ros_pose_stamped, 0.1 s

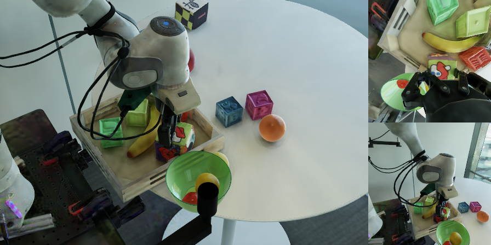R 424 -99 65, 1 0 -100, 74 67 0, 69. Camera 12 -795 1027, 36 56 -75, 84 -54 0
pose: {position: {x: 0.4235, y: -0.0987, z: 0.0646}, orientation: {x: 0.405, y: 0.914, z: 0.000, w: 0.004}}
gripper: {position: 0.0688}

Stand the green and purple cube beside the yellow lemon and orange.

pose: {position: {x: 0.4221, y: -0.0980, z: 0.0759}, orientation: {x: 0.403, y: 0.915, z: -0.001, w: 0.003}}
gripper: {position: 0.0288}
